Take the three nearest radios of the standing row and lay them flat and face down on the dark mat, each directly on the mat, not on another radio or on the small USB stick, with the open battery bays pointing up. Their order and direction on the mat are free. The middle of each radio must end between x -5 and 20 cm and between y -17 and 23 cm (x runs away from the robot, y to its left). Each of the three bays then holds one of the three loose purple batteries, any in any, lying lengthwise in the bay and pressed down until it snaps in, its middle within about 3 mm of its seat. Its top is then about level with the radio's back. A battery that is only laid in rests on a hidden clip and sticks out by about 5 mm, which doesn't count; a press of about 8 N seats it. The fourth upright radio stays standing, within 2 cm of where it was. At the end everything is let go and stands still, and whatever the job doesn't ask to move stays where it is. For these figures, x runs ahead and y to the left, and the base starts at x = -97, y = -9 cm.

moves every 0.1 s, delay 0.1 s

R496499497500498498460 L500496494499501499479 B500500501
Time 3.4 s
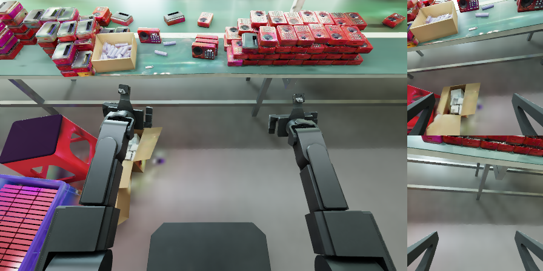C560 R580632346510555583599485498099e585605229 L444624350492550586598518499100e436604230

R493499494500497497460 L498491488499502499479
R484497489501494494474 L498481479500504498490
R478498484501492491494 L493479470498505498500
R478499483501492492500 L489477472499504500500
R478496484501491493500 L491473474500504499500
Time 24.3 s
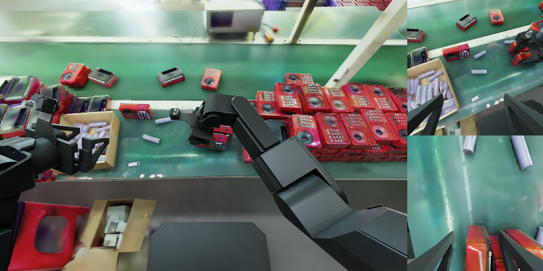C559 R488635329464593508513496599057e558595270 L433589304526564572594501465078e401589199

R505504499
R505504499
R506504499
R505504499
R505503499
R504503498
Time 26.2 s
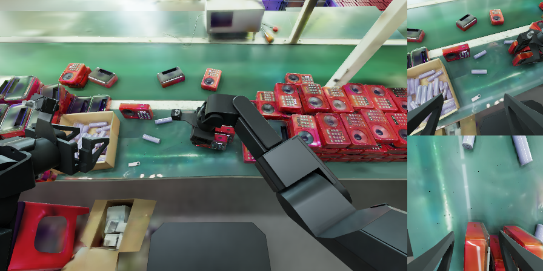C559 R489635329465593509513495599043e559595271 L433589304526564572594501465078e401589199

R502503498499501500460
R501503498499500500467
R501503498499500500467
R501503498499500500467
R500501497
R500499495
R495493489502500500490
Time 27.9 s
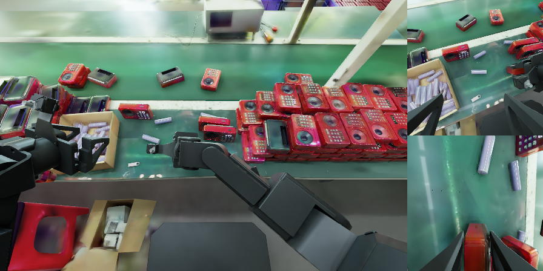C559 R474636317473579555506445583033e557601258 L433589304526564572594501465078e401589199

R452484483518494504490e480500502
R454486485518493502490
R456489485516494502490
R466490489509496503490
R470493491506496503490
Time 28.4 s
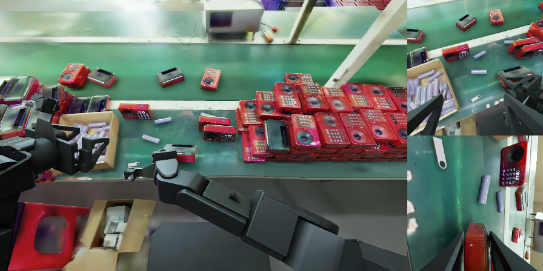C559 R461635310470562573500424565033e551602255 L433589304526564572594501465078e401589199

R472491497508497503490
R470493494507497503490
R471491494506497503490
R475492496503497503490e484495510
R478491499503498503490e486495512
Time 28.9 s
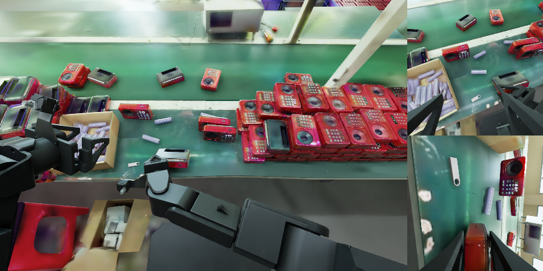C559 R456638307469554578500418557033e547603254 L433589304526564572594501465078e401589199

R479491502503497503490
R480493502503497502490
R482494501502498501490
R483495501
R485495501
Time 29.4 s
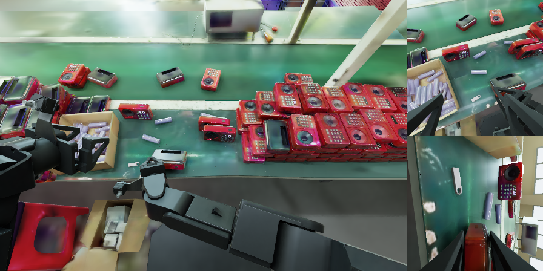C559 R453638307469551580501416554033e545602255 L433589304526564572594501465078e401589199

R486495501
R487495501
R487495501
R488495501
R488495501
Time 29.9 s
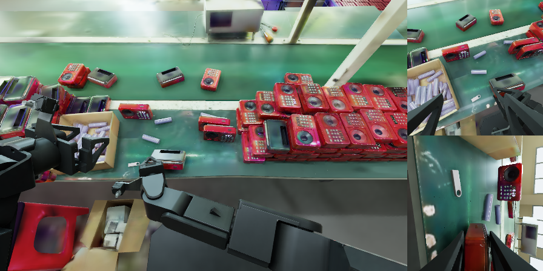C559 R452638308468551580500416554033e544602255 L433589304526564572594501465078e401589199

R491495501
R494495501
R496496500
R496496501
R496496501
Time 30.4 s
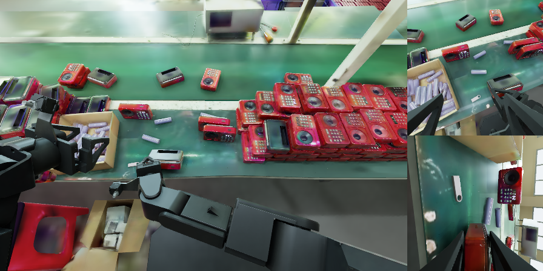C559 R450638307467551579500416554033e543602256 L433589304526564572594501465078e401589199

R497496501
R498496501
R499496501
R499496501
R499496502
R499497502
R499498501
hold
Re501498504
R499501501497500501526
R500504502495500500526
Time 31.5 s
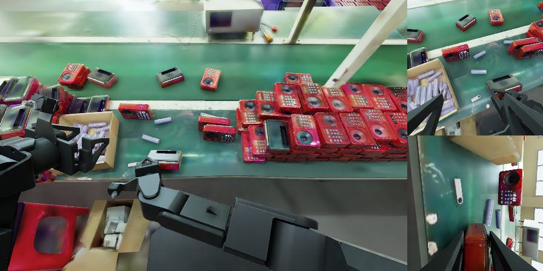C559 R449638307466552578500417556035e542601257 L433589304526564572594501465078e401589199

R502507500490500500523
R502508498487501501505
R502501496492502501500
R501498491494502501500
R499497482496501502500
